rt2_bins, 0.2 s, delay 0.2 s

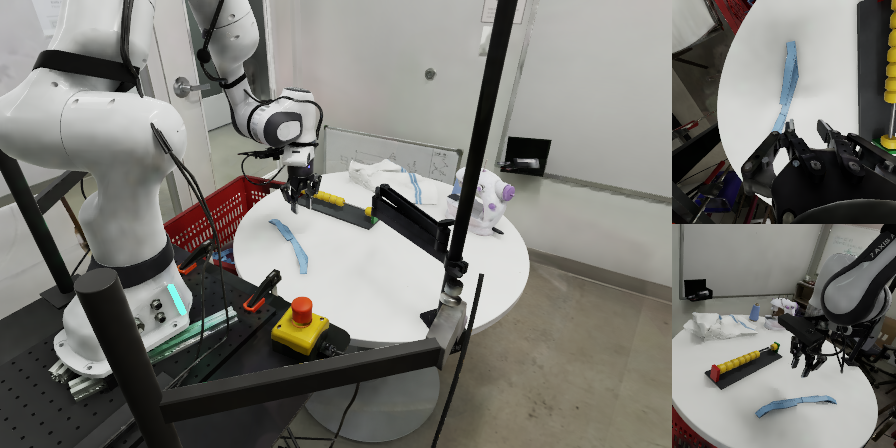R 529 56 106, -2 1 -100, 95 -31 -3, 45. Camera -259 -560 687, 71 45 -54, 53 -85 0

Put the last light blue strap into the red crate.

0 129 128 106 128 127 117 127
